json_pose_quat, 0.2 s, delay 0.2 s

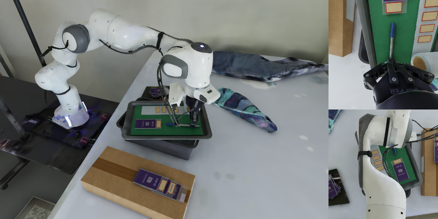R 729 -64 137, 0 1 -100, -24 97 1, 7. Camera 805 -671 714, -25 73 -64, 95 32 0
{"arm": {"position": [0.729, -0.064, 0.137], "rotation": [0.001, -0.123, 0.992, 0.003], "gripper": 0.007}}

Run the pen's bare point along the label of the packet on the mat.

{"arm": {"position": [0.729, -0.064, 0.143], "rotation": [-0.004, -0.123, 0.992, 0.002], "gripper": 0.032}}
